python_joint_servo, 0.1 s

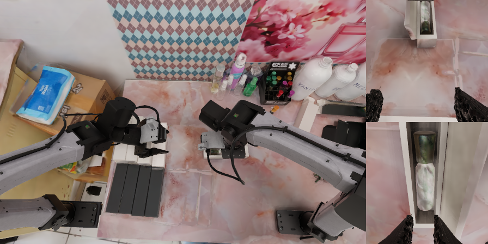R joints 51 112 88 -73 6 -40, 225 -147 88, 1 -15 -99, 100 2 1, 21. L joints -40 90 51 -9 36 33, 230 74 122, 2 -80 -60, -100 -3 1, 66. Camera 63 2 728, 36 2 -93, 3 -100 -1
right.servo_j([0.895, 1.946, 1.542, -1.273, 0.105, -0.698])
right.gripper.move(0.021)
left.servo_j([-0.697, 1.572, 0.886, -0.155, 0.632, 0.576])
left.gripper.move(0.066)

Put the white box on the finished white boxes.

right.servo_j([0.872, 1.869, 1.542, -1.247, 0.004, -0.395])
right.gripper.move(0.014)
left.servo_j([-0.707, 1.580, 0.889, -0.146, 0.625, 0.567])
